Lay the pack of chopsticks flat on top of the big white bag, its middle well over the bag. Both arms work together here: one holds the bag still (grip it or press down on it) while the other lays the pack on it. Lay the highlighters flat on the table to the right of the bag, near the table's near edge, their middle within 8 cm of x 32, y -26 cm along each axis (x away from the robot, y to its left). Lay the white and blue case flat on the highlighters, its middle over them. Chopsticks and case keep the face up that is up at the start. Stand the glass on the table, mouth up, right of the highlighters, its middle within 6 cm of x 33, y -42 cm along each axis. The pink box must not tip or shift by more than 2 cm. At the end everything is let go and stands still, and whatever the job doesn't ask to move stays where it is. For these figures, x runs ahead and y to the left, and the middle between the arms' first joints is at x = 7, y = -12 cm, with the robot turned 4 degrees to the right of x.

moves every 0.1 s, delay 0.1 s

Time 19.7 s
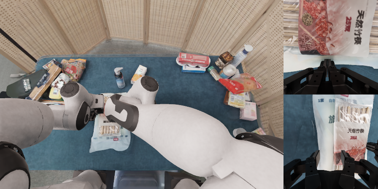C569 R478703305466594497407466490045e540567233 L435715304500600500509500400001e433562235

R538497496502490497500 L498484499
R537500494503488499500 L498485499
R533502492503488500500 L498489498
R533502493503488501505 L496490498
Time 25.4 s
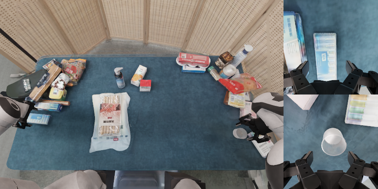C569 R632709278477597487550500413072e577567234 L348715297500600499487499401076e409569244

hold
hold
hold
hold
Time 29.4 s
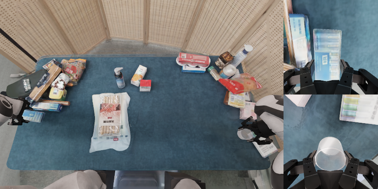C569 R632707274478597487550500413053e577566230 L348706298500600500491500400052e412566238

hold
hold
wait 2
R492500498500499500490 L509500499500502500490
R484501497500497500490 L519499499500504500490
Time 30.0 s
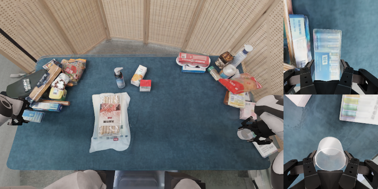C569 R632707274477597487550500414053e576566230 L348705297500600500490500400052e413565238

R477501496500496500490 L531497499500506500490
R476501496500496499490 L534496499500506500490
R478501496500496499490 L532497498500505500490
R476501496500496499490 L531498499501506501490
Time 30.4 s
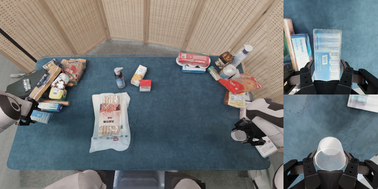C569 R623708273478597486555500417053e574564225 L361704297501600499482499402052e418563233

R474501496500496500490 L532498499501506501490
R473501495500495500490 L536498498500506500490
R484500497 L520498499500504500490
R485500497500498499490 L519498499500504500490
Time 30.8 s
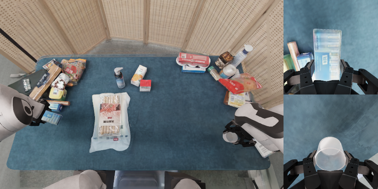C569 R612708271479596485561501421053e571562219 L374704297500600500473500404052e423561227

R479501497499496499490 L526498499500505500490
R469501495499495499490 L539497499500506500490
R481501497 L523497499501504500490
R485500497501498500490 L518498499501504500490
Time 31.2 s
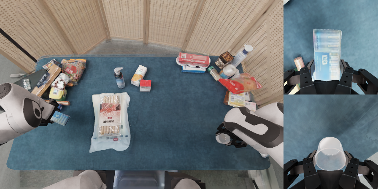C569 R603708269480597483565500424053e569561214 L386703296500600499466500406052e426560223

R481501496500496500490 L525499499500505500490
R470501495500495500490 L538497499500507500490
R482501498 L523497500501504500490
R487500498500498500490 L518498498501503500490
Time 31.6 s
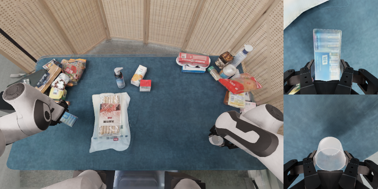C569 R594709267481597482569500428053e567560210 L397702296500600500458500409052e429559218

R484501497500496500490 L526498499500505500490
R475501496500495500490 L539497499500507500490
R485500498 L523497500500503500490
R491501498500499499490 L519498499500503500490
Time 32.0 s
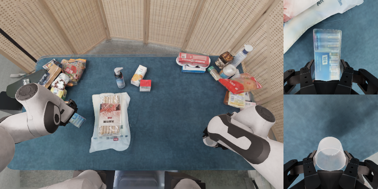C569 R586709266482596481573501432053e566560207 L408701296500600500452500412052e432559214

R490503498500498499490 L526498499500506500490
R484504498500497499490 L539497499500507500490
R490503499 L523498499501503499490
R495503500500499500490 L519499499500503499490
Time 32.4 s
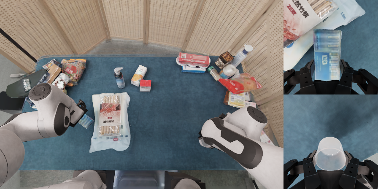C569 R582710265483597481575500434053e565560206 L420700295500600500445500416052e434559211

R494505500 L526498499500505500490
R491508499500499500490 L539497499500507500490
R494506500 L523497499501504500490
R497506500 L519498499500503499490
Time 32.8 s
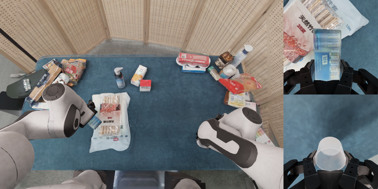C569 R579712264483597481576500435053e565560207 L431699295500600500439500421052e435559208

R498508501 L526498499500505500490
R497510500 L536497499500506500490
R498507501 L520498500
R499505501 L512498500500502499490
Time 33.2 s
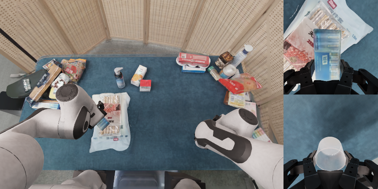C569 R578715264484597481576500435053e565560211 L442699295499600500433500425052e436559207

R499506501 L514499500500503499490
R499508500 L520498500500503500490
R500507501 L516499500500502500490
R500504501 L509499500
